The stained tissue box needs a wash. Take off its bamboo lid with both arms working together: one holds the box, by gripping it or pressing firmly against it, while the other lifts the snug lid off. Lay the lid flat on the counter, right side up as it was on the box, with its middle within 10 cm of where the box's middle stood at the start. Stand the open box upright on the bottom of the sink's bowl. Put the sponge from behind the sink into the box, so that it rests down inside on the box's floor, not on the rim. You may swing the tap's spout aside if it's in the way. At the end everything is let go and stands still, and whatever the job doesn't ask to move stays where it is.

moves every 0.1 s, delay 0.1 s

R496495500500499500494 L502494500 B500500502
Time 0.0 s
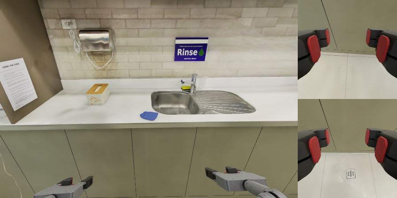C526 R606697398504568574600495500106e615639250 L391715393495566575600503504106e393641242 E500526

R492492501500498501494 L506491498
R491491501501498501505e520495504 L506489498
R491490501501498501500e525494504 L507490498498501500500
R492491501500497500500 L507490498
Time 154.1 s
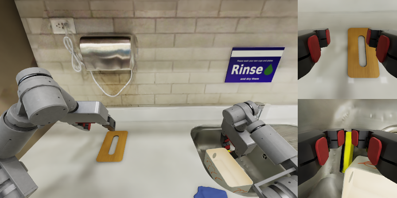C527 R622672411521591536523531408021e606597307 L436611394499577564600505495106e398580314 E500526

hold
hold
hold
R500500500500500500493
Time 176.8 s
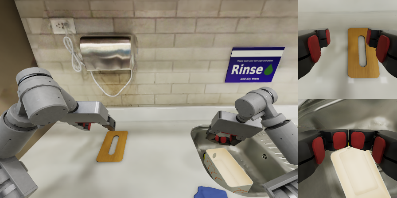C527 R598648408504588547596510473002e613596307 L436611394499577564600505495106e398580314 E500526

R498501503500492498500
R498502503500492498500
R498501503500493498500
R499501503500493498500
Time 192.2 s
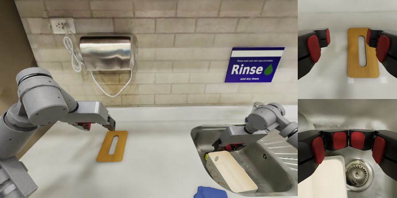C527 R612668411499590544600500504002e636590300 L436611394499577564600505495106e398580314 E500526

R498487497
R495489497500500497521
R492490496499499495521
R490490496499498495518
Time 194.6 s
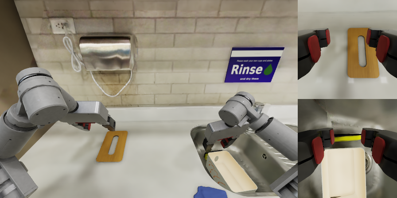C527 R596655405515589542597479508094e615588309 L436611394499577564600505495106e398580314 E500526

R497502500500500499505e492504500
R496502500
R496501501
R497501501
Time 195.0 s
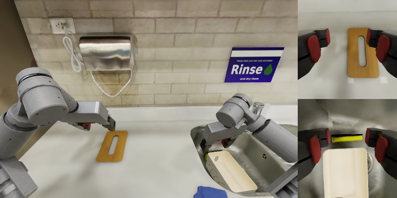C527 R595656405516589542597478508106e613590309 L436611394499577564600505495106e398580314 E500526

R497502500
R497502500
hold
hold
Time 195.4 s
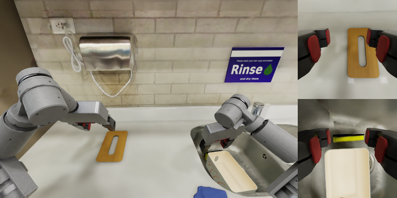C527 R594657405516589542597478508106e612590309 L436611394499577564600505495106e398580314 E500526

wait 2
R499505502
R498511504499500501500
R498511504
R498511504
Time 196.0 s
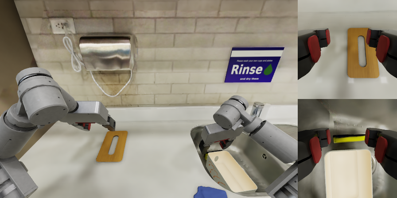C527 R593660406516589542597479508106e612591309 L436611394499577564600505495106e398580314 E500526

R498512504499499500500
R499510503
R500509502
R500510502
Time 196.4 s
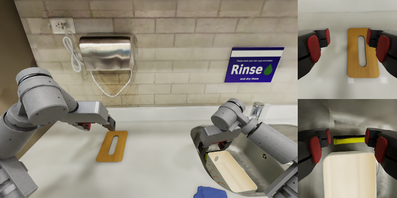C527 R593664407515590541597479509106e611591309 L436611394499577564600505495106e398580314 E500526

R501510502
R502509501
R507505501
R513503501
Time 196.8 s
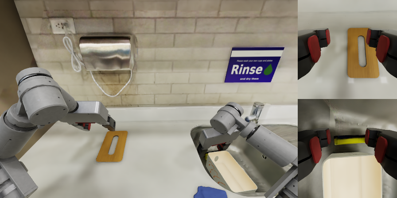C527 R593668408515590541597479510106e611593308 L436611394499577564600505495106e398580314 E500526

R510501501
R510500501499501500500
R513500501
R511499501
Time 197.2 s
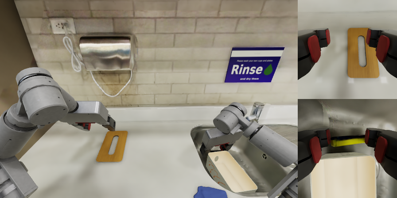C527 R598669408516590540597479509106e613593308 L436611394499577564600505495106e398580314 E500526

R511500501
R512500501500501500500
R511500500
R510500500
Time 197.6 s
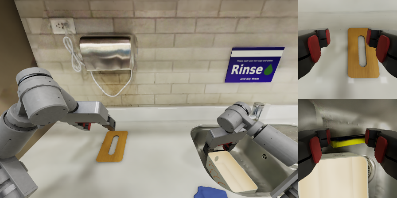C527 R603669409516590540597479508106e615593307 L436611394499577564600505495106e398580314 E500526

R510500501
R509499501499501500500
R507500500
R506499501
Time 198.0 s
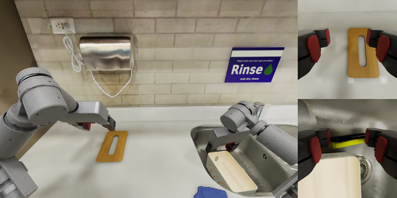C527 R607669409516591539598479507106e617592307 L436611394499577564600505495106e398580314 E500526

R507499501
R506500500
R506500500
R505500500
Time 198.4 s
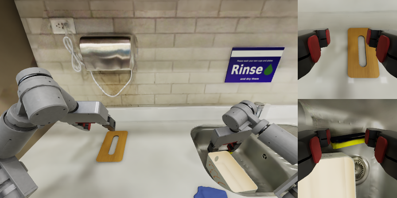C527 R609669409516591539598479507106e618592307 L436611394499577564600505495106e398580314 E500526

R505500500
R503500500
R503500500500501500500
R503500501e504494501
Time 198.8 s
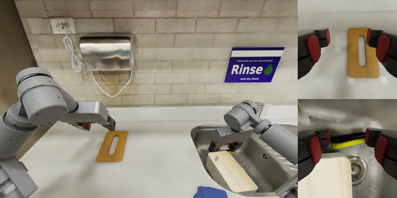C527 R611669410516591539598479507106e619592307 L436611394499577564600505495106e398580314 E500526

R504500500e505494501
R503500500
R504499500
R504499500
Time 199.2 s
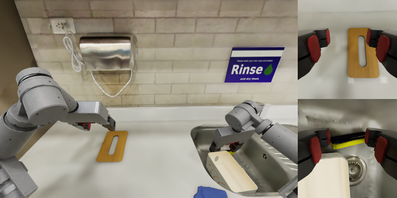C527 R612669410517591539598479506106e621591307 L436611394499577564600505495106e398580314 E500526

R504500501
R503500500
R504500500
R503500500
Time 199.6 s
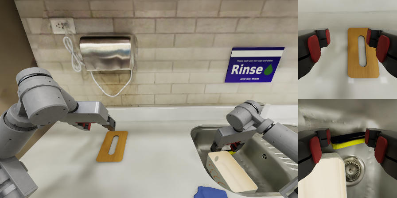C527 R614669410517591539598479506106e621591307 L436611394499577564600505495106e398580314 E500526

hold
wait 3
R499498504501501500500
R498497508502501500500
R495493505503501499500
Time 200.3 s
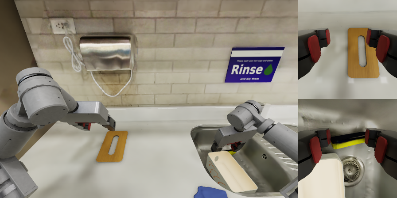C527 R615669411517590539598479506106e622591307 L436611394499577564600505495106e398580314 E500526

R493489501503501498500
R495491499
R498490497501504501500
R499487496502508503500
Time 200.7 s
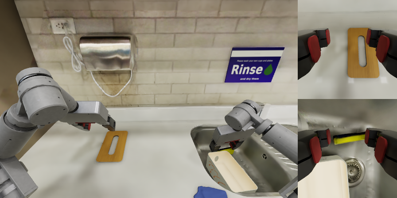C527 R613665411519589542598478503106e621591307 L436611394499577564600505495106e398580314 E500526

R499486496502509504500
R499492497501505503500
R500492497501505503500
R500489495502509505500
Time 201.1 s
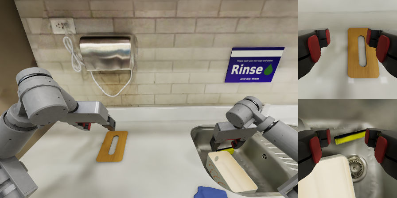C527 R612661410519589542598483492106e621590307 L436611394499577564600505495106e398580314 E500526

R500491495501508504500
R501491494502510505500e493505500
R502491492503515508500e493509499
R503492492503517509500
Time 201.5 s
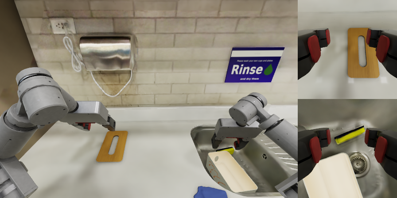C527 R613656408518589542597491476106e620591307 L436611394499577564600505495106e398580314 E500526

R503493492503516508500
R504494492503516508500
R504495492503516508500
R503498496501509505500
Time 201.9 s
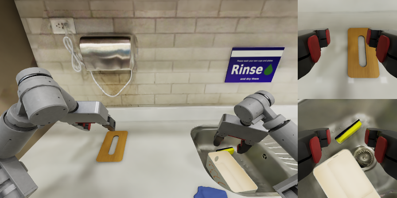C527 R614654404517589542588505453106e620593306 L436611394499577564600505495106e398580314 E500526

R503498497501509505500
R503497495502513507500e493508499
R502498496502510505500e492508499
R503499497502509504500
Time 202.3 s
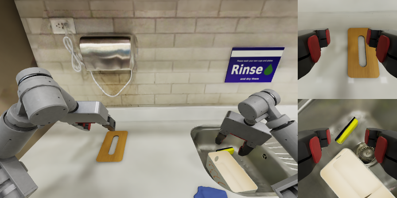C527 R616652403516590541579514440106e619595306 L436611394499577564600505495106e398580314 E500526

R504498497502511506500
R503498497502509505500
R503499498502509504500
R504499498502511505500
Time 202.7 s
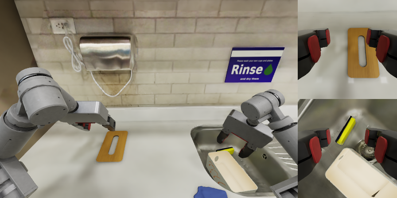C527 R617652401515590542568521430106e618597305 L436611394499577564600505495106e398580314 E500526

R503499498501510505500
R503499499501509505500
R504499499502509505500
R504499499502510505500
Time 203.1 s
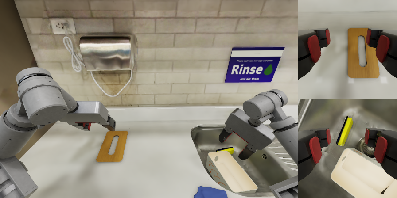C527 R618652401514590541556527422106e618598305 L436611394499577564600505495106e398580314 E500526

R502500499501506503500
R502499500501506503500
R503499499502509505500
R504499499502510505500
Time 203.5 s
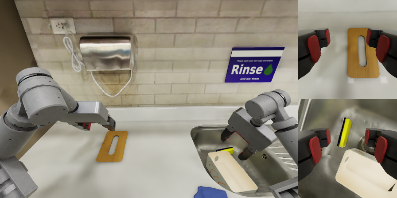C527 R619652401513590542544532416106e617599305 L436611394499577564600505495106e398580314 E500526

R503500499501505503500e495503500
R502500500501505503500
R503500499501509504500
R503499499502510505500
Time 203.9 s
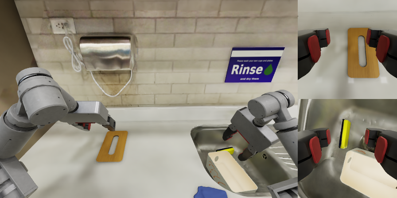C527 R621652400513590542533536413106e616600304 L436611394499577564600505495106e398580314 E500526

R502499499501506503500
hold
hold
hold
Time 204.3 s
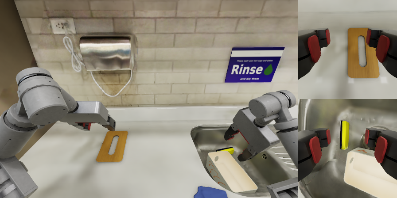C527 R621652400512590542525538411106e616600304 L436611394499577564600505495106e398580314 E500526

hold
R501504504500500500495
R502508509500501500495
R502510510499501500492
R501505506500501499495
R500505506500501499496
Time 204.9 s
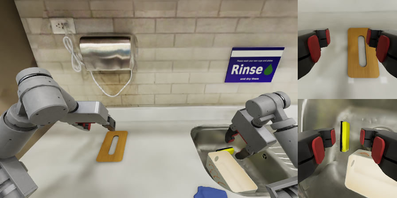C527 R622655403513590541524537410087e615600305 L436611394499577564600505495106e398580314 E500526

R501508509499501500492
R502508511
R501505506500500500493
R501506506500501500492
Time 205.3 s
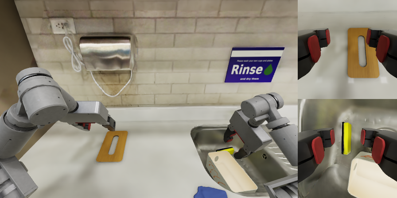C527 R623658406514590540523537410076e614599306 L436611394499577564600505495106e398580314 E500526

R502509508499501500495
R502509509499501499493
R501505506
R500505505
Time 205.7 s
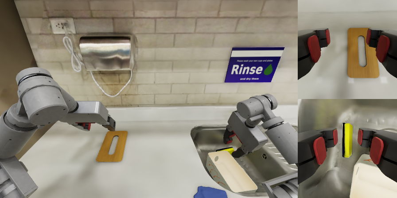C527 R623662409515591539522535409062e613597306 L436611394499577564600505495106e398580314 E500526

R500508505
R500508505
R500505503
R500505503500500500496
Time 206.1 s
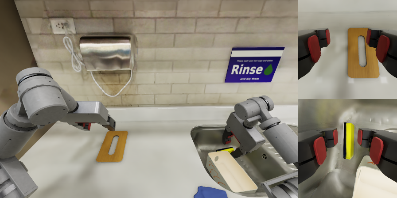C527 R623664411515591539522536409062e613597307 L436611394499577564600505495106e398580314 E500526

R500506503
R500506503500500500512
R500506503
R500505502
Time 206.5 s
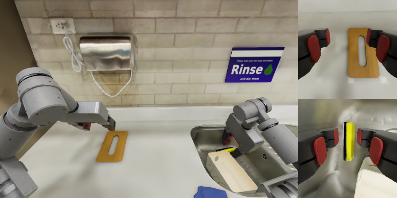C527 R623667412515591539522536409058e612597307 L436611394499577564600505495106e398580314 E500526

R501504501
R501504501
R501504500
R501503500500500500495
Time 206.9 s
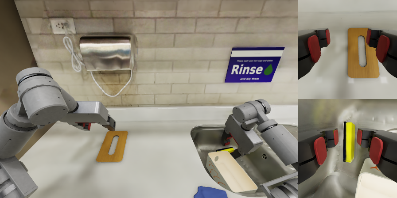C527 R624669413515591539522536409060e612598306 L436611394499577564600505495106e398580314 E500526

R500503500
R500503500500500500507
R501503500
R501503500500500500495
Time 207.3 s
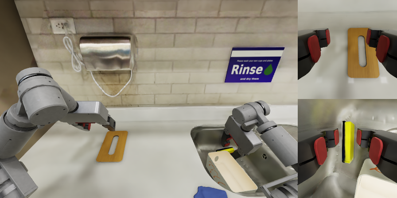C527 R623670413515591539522536409059e612599306 L436611394499577564600505495106e398580314 E500526

R501504500
R500504500500500500507
R500503500500500500506
R501503500
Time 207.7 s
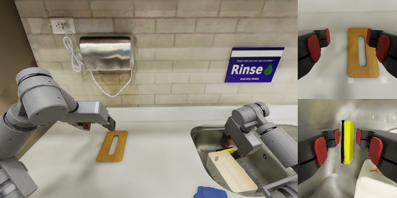C527 R623672413515591539522536409056e612600305 L436611394499577564600505495106e398580314 E500526

R501502500
R500501500500500500492
R500500500500500500492
R500500500500500500492
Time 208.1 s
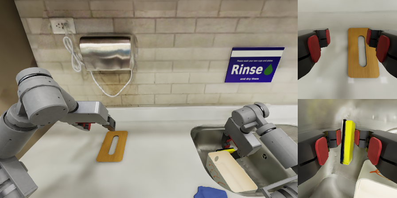C527 R624673413515591539522536409047e612600305 L436611394499577564600505495106e398580314 E500526

R500500500500500500492
R500500500500500500492
R500500500500500500492
R500499500500500500495
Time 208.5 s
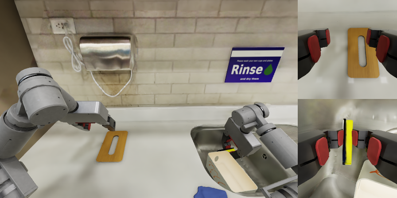C527 R623673413515591539522536409024e612600305 L436611394499577564600505495106e398580314 E500526

R500500500500500500492
R500500500500500500496
R500499500500500500495
hold
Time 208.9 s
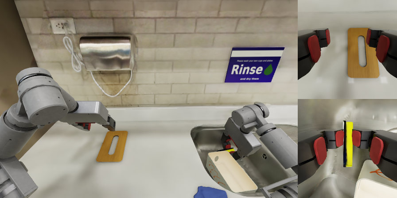C527 R623673413515591539522536409005e612600305 L436611394499577564600505495106e398580314 E500526

hold
hold
R500500500500500500506
hold
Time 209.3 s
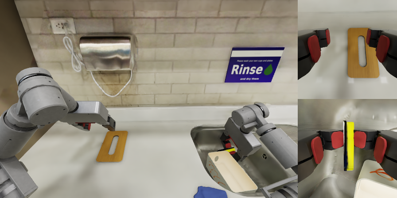C527 R623673413515591539522536409002e612600305 L436611394499577564600505495106e398580314 E500526

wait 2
R499494499
R497488498
R496487498
R497491499
R497491499
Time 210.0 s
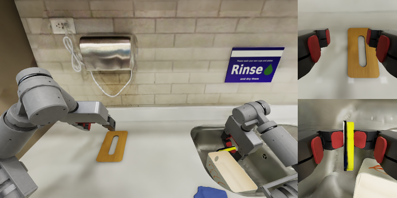C527 R623669412515591539522535409002e612599306 L436611394499577564600505495106e398580314 E500526

R496488498
R496487498
R496488498
R496489498501499500500
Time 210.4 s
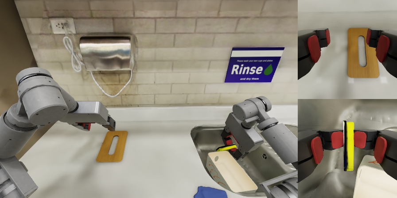C527 R622664411516591539522535409002e612597307 L436611394499577564600505495106e398580314 E500526

R495488498501497499500
R494487498501497499500
R494487498501497499500
R494488497501497499500
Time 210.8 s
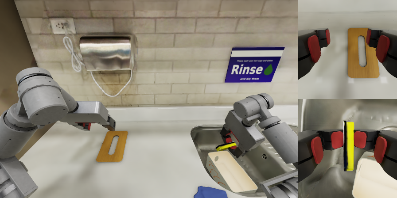C527 R620659410515590541526537411002e612597307 L436611394499577564600505495106e398580314 E500526

R494488497500497499500
R495487497500497498500
R496491498
R495492497501496499500
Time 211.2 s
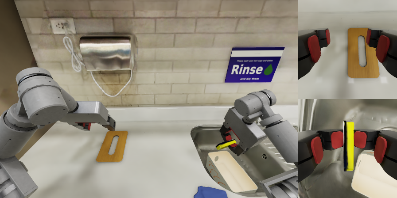C527 R618654409515589542530537412002e611597307 L436611394499577564600505495106e398580314 E500526

R493490495502494498500
R494489493502493497500
R494490493502493497500
R496492495501495498500
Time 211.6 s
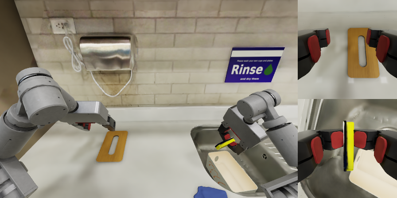C527 R614649407514588546539538416002e612599306 L436611394499577564600505495106e398580314 E500526

R495494493501493497500
R494494491503490496500
R493494489503489495500
R496497493501494497500
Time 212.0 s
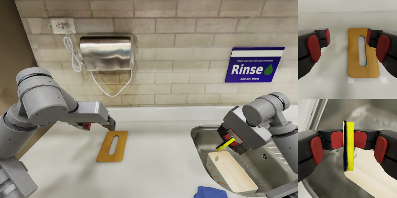C527 R612646404512585551551539423002e614602303 L436611394499577564600505495106e398580314 E500526

R496498493501494497500
R495496490503490496500
R494495488503489496500
R494497488503489495500
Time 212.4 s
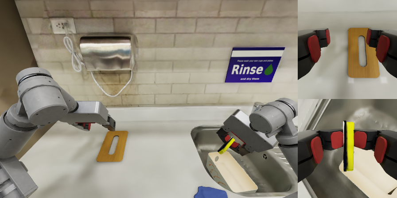C527 R610645400510583555562538432002e617607300 L436611394499577564600505495106e398580314 E500526

R494496489503488495500
R493497488502489495500
R494497488502489495500
R494496488503488495500
